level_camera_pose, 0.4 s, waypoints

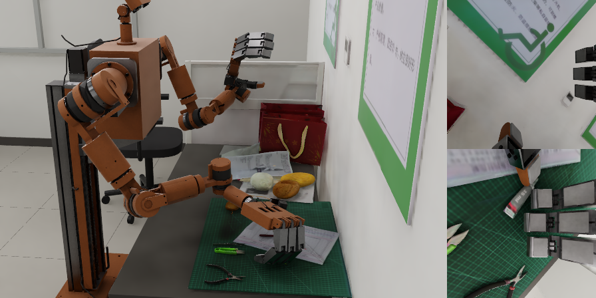R 172 861 1393, -14 99 4, 21 -1 98, 14, tips -137 -60 122, -118 -80 115, -90 -102 116, -69 -127 103. L 168 457 2171, 92 38 -8, 37 -92 -6, 121, tips -131 38 143, -217 178 106, -191 209 105, -162 233 93. Camera 866, 0 34 94, 100 0 0
R543715598486599504521499598014t500500500i500500500m500500500r500500500 L542614793592538492537408494121t500500500i500500500m500500500r500500500

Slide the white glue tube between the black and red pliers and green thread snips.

R542715598486599504523499597013i499499500m501501500 L542614793592538493537408493121t499499500i501499501m501499501
